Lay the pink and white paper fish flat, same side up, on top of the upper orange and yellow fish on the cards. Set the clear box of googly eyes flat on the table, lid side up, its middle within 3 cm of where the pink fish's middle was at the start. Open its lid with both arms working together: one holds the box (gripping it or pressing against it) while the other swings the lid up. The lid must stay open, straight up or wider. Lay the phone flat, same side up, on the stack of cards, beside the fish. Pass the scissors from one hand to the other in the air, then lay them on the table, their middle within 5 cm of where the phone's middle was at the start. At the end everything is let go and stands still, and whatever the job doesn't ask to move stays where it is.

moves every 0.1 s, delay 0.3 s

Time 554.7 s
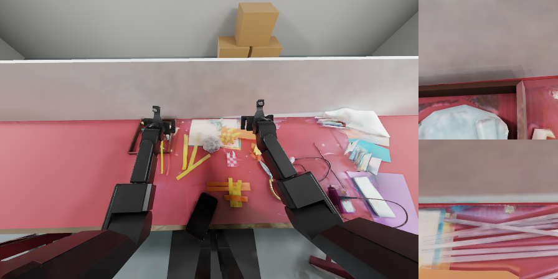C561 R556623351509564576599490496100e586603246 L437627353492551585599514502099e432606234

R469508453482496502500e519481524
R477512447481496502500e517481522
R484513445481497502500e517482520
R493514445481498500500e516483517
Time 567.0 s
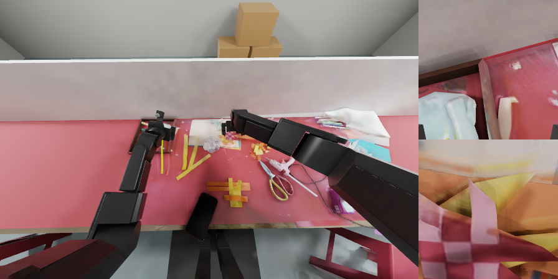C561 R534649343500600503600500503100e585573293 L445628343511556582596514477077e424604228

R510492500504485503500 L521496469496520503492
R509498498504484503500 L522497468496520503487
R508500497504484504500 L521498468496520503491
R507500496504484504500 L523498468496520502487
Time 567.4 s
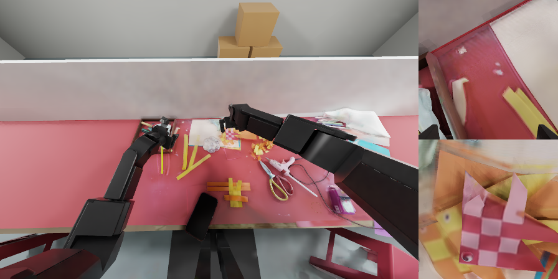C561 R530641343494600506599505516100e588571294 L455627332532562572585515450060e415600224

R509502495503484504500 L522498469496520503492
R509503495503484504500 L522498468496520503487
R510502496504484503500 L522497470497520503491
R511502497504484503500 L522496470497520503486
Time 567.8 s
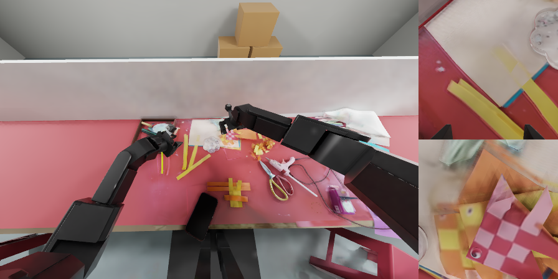C561 R528639343482598509590512541100e594569292 L464626320548567557568513427043e407596224

R511501499504484503500 L522494472497521502491
R512501501504485503500 L521492475497521502487
R514503502504485502500 L520494475497520503492
R515504502504485502500 L522495474497520502489
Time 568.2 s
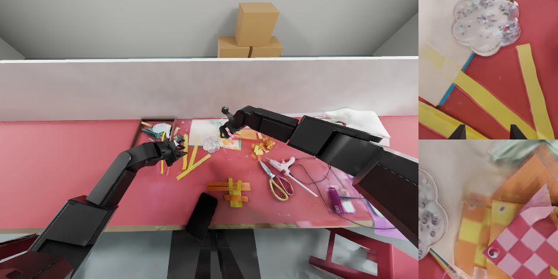C561 R525639340470595508574518565100e598567291 L473628306559572536544508411025e402592226

R515504503504486502500 L523495472497520502493
R515504503504486501500 L520495474498519502495
R515504503504485501500 L519494475498519502500
R514504503504485502500 L514496482498514502500
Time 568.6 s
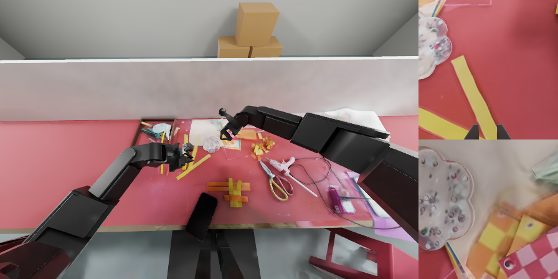C561 R522638338459591503553521582100e599564292 L482627295565575514517503402009e400590233

R512504504504486502500 L511496489499510501500
R509504503504485502500 L506496495500505500500
R506504502504484503500 L502498499
R502503502504484503500 L501498501
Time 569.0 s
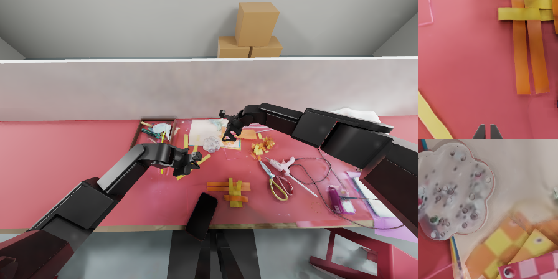C561 R522637337451587498529519594100e598561295 L489626286564577496495499400003e401590240

R500502501504484503500 L501498501
R501502501504484504500 L501498501
R501502502504483504500 L501498501
R501502502504484503500 L501498501
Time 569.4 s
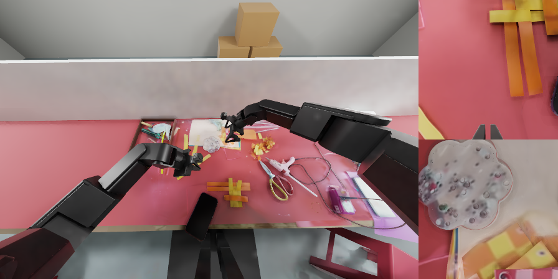C561 R522637336446583490504514599100e595559298 L489626285564577494493499400003e401589241

R500500502504484503500 L501498501
R500501500504484503500 L501498501
R499502501504484503500
R498505501503489502500
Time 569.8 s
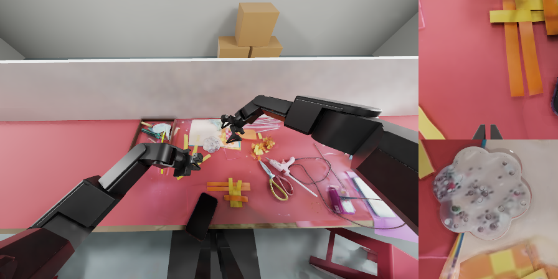C561 R520637334442579480477507597100e589556302 L489626285564577494492499400003e401589241

R497506503502494499500
R499507503501496499500
R501507505501497499500
R502506506
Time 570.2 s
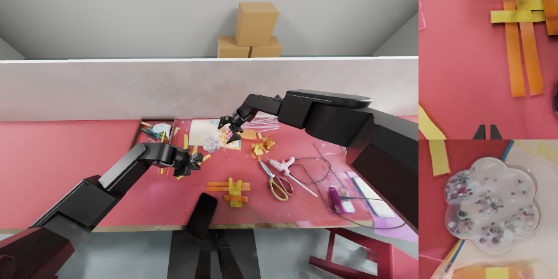C561 R517638334442576472459501591100e583553306 L490625285564577494492499400003e401589241

R502507506501500497500
R502507505501500497500
R502505504
R504503503
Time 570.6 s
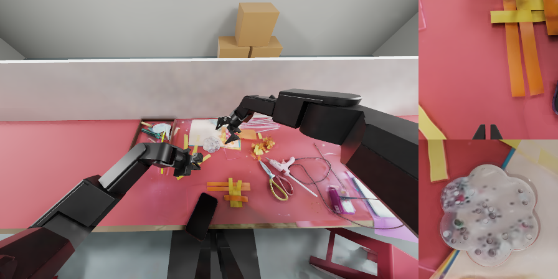C561 R515639334441575470455501590100e579553307 L490625285564577494492499400003e401589241

R507503503
R507503503
R504501502
R502500501
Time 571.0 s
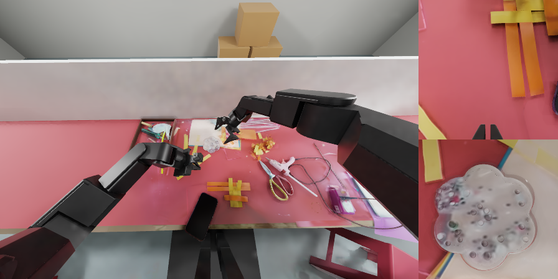C561 R514640335442576470455501589100e577553308 L490625285564577494492499400003e401589241

R502499501
R501499501
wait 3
R498503498
R495507496
R491511493
R488512491
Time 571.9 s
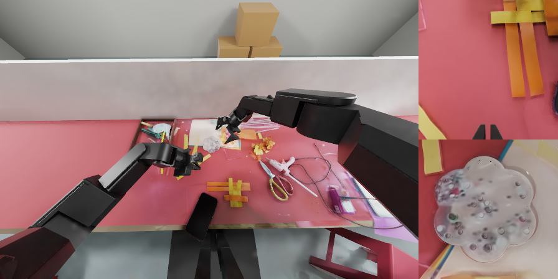C561 R515641335443577471455501589100e576553308 L490625285564577494492499400003e401589241

R488513489499500501500
R491513488
R494511490
R494507492
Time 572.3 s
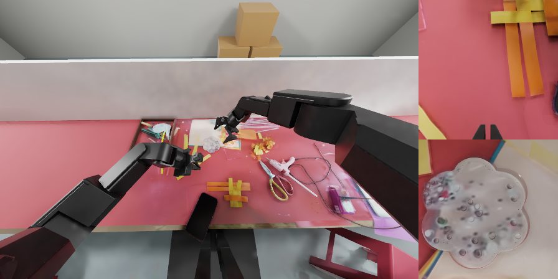C561 R512643336442577473456498590100e574554308 L490625285564577494492499400003e401589241

R492507492
R492509491
R492510489
R494509489
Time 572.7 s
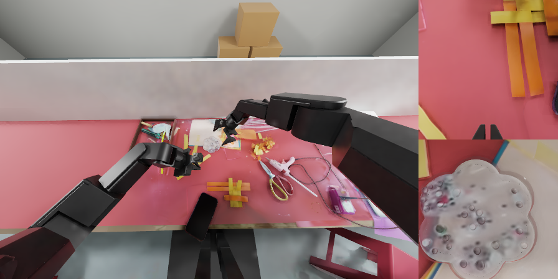C561 R512645335442577473456498590100e573556307 L490625285564577494492499400003e401589241

R496506491
R496504493
R496504494
R496504494
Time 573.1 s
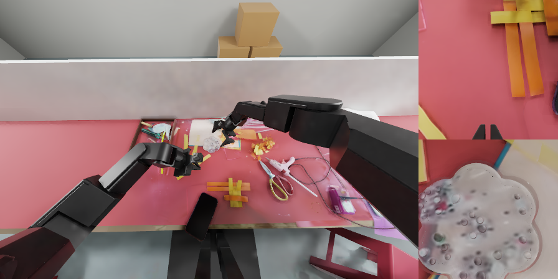C561 R510646334442577473456499590100e572557307 L490625285564577494492499400003e401589241

R497504494
R498503494
R499502496
R499500498
hold
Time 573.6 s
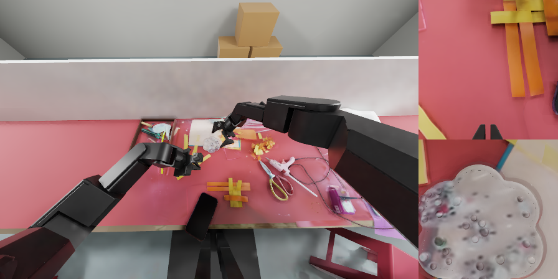C561 R510647333442577472456499590100e572557307 L490625285564577494492499400003e401589241

hold
R498500499
R496501498
R494503495
R492504494
R494504495
R493502497
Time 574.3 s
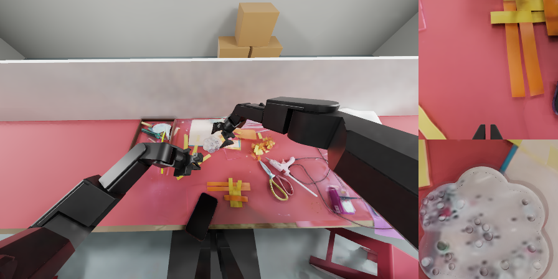C561 R509648332442577472456499590100e571558307 L490625285564577494492499400003e401589241

R492501497
R493502497
R496501497
R496500499
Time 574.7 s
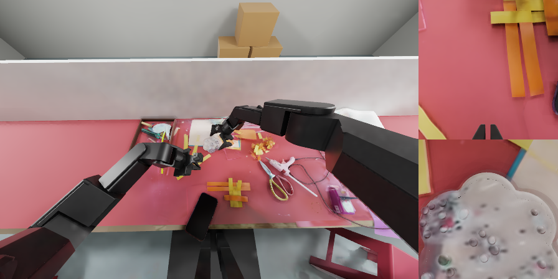C561 R507650330443577472455499589100e570560306 L490625285564577494492499400003e401589241

R495499500
R495499500
R497499500
hold
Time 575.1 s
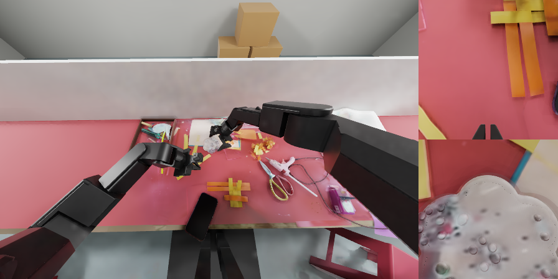C561 R506652329443577472455500589100e569561306 L490625285564577494492499400003e401589241

hold
R500498501
R500498501
hold
hold
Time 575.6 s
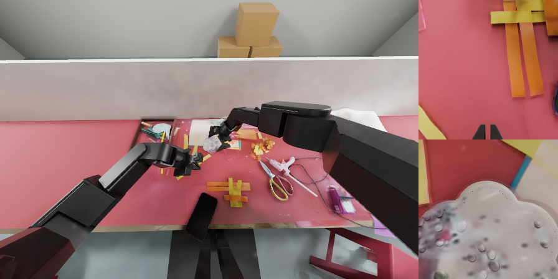C561 R505652329443577472455500589100e569561306 L490625285564577494492499400003e401589241

R500499501500501500495
R501499501500501500495
R501499500500500500490
R501499500500500500490
R501499501501500500495
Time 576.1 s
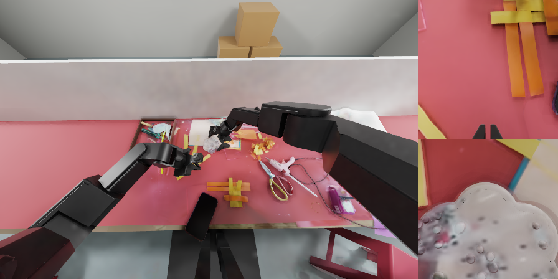C561 R505652329443577472455500589097e569561306 L490625285564577494492499400003e401589241

R501499501501500500495
R500499500500500500495
R501499499500500500505
hold
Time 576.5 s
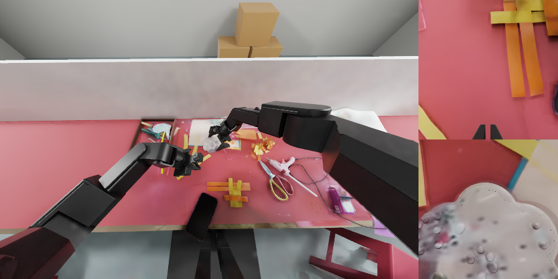C561 R505652329443577472456499590096e569561306 L490625285564577494492499400003e401589241

hold
hold
hold
R502500501
hold
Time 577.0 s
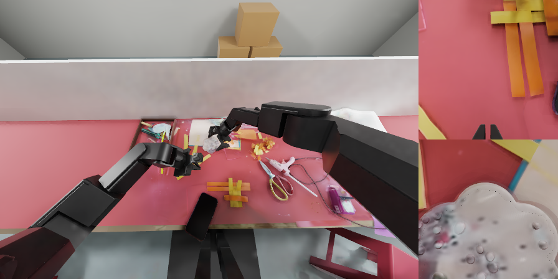C561 R504651329443577472455499589096e569561306 L490625285564577494492499400003e401589241

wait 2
R501494500
R501488500
R505481497500503501500
R508476495500506502500
R517481487500511505500
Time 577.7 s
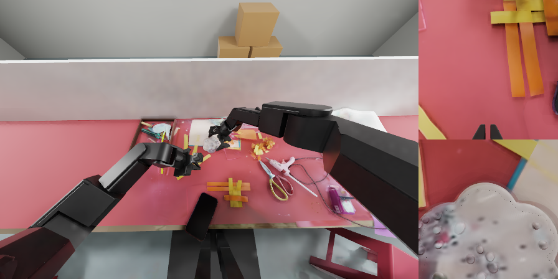C561 R505651329443578473456499590096e571561305 L490625285564577494492499400003e401589241

R522491477500514506500
R526498468498516506500
R525497469499517507500
R523494473500517507500 L502501500
